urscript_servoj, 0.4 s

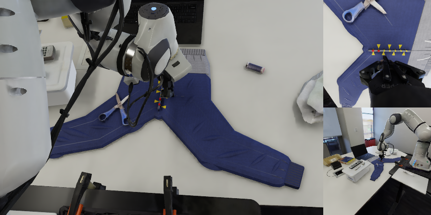R joints 3 52 -8 -115 22 166 69, 548 -72 31, 0 0 -100, 100 -5 0, 1. Camera 4 -199 850, 51 16 -85, 9 -99 -13
servoj([0.0510, 0.9160, -0.1312, -2.0013, 0.3839, 2.8983, 1.2004])
rq_move(253)

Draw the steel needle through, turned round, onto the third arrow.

servoj([0.0469, 0.9096, -0.1286, -2.0090, 0.3850, 2.8990, 1.1978])
rq_move(255)
